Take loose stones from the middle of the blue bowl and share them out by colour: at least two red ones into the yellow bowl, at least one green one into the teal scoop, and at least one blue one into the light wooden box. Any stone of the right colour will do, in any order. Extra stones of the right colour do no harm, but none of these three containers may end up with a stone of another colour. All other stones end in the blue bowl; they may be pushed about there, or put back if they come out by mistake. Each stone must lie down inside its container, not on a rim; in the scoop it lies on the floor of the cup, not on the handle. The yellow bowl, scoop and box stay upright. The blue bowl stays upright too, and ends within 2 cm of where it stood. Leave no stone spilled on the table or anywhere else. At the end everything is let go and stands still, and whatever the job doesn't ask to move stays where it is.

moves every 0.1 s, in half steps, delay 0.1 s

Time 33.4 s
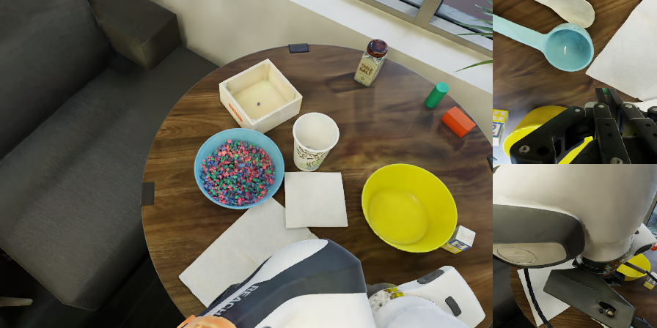C563 R549662275508593536404498527008e442566199

R546556482493508497492
R539554491495506497492
R534552496497506494492
R532548497497504494491
R530544495497504494492
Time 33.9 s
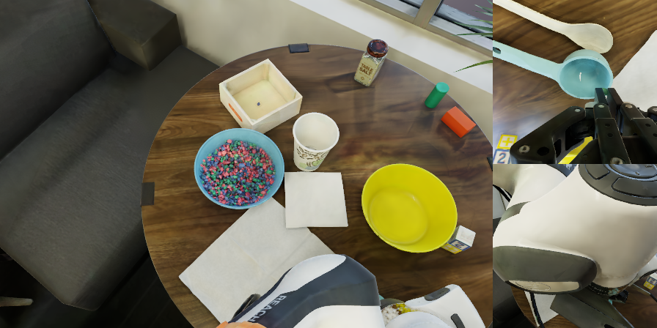C563 R553671271508594534405497530008e448567201

R526534496497502494492
R524530498497502494492
R522528498499502492492
R520530499499502492492
R518532499499502494492
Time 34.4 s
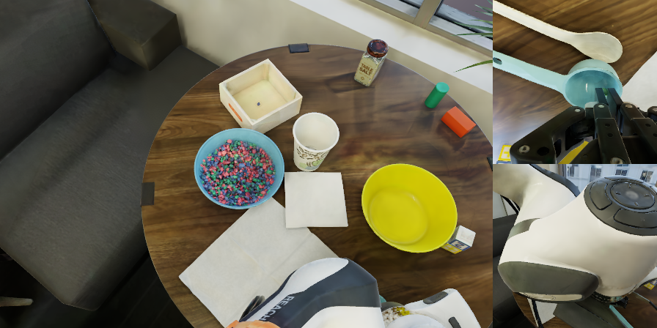C563 R554675270508594533405497530008e450567202

R518532501
R519526503
R519520503499502494492
R519516505499502494492
R517514505499502494492
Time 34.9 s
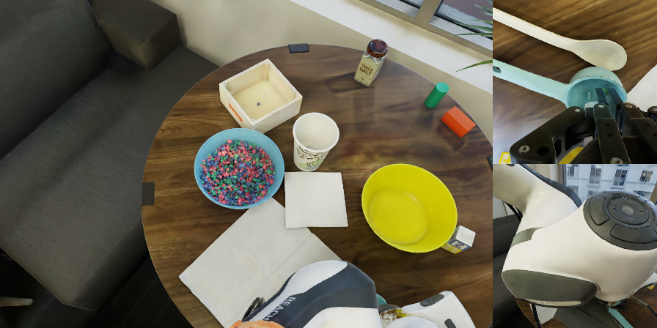C563 R554677270508594533405497530008e452568202

R517514505499502494491
R517514505499502494492
R515514504
R509510503
R504506501
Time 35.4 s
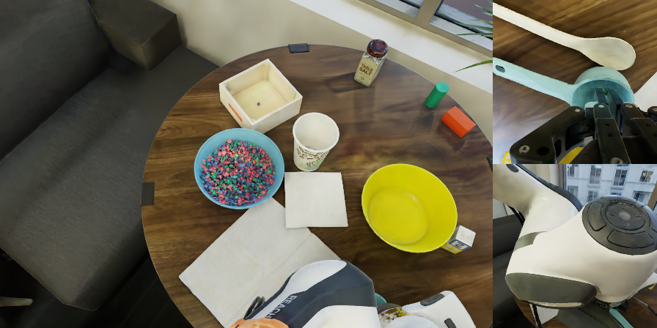C563 R556679270510594533405499531008e453568203

R502500500
R502496498
R502496498
R500496498
R500496500
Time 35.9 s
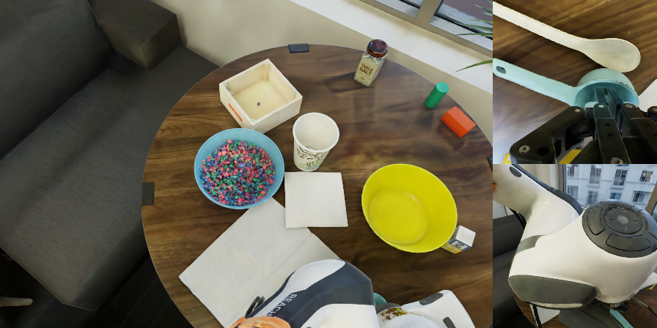C563 R556680270510594532405500531008e453568203

R500496500
R500496500
R500496500
R500496500
R500496500
R500496500500500500514
R498496500500500500508
R498498500500500500508
hold
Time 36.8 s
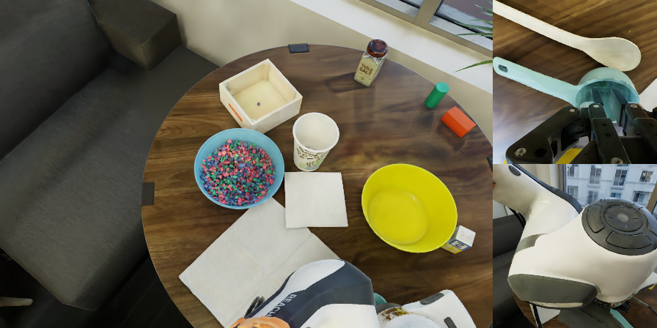C563 R557679270511594532405500531016e453568203

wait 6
R495476505502502500500
R491452508504506499500
R473422531506512497500
R452398555508516497500
R437408569510518496500
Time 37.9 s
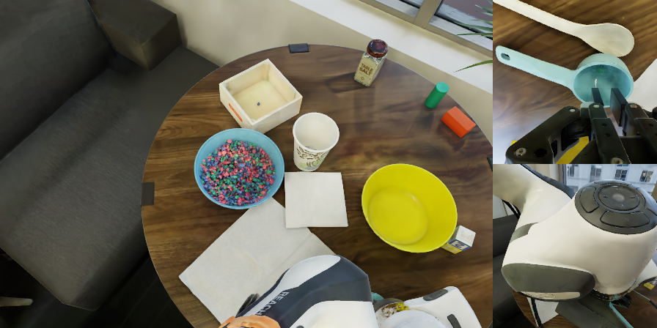C563 R556673273514593534406501535016e450567202

R429428573510518496500
R428452565508520497500
R450476539504516497500
R454486540505516495500
R455490546507518493500
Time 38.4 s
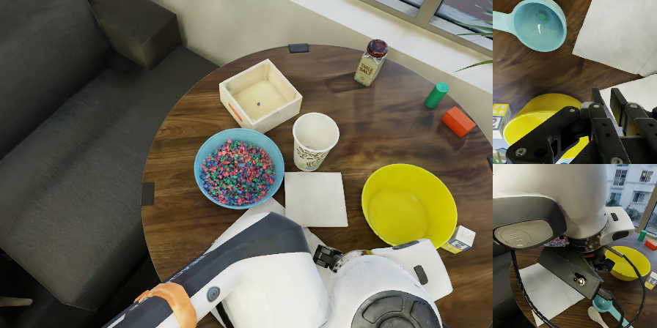C563 R545660287518591537410500545016e439565200

R449490557509520490500
R459494545507516493500
R455496548507516493500
R456496550507520493500
R449498559509522490500
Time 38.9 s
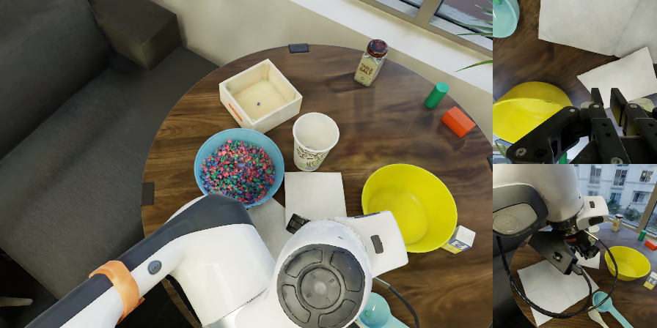C563 R536658297525589538416501553016e435565200

R457500548507516493500
R455502548509516492500
R458504550509518492500
R453506559509522492500
R463506545507516495500
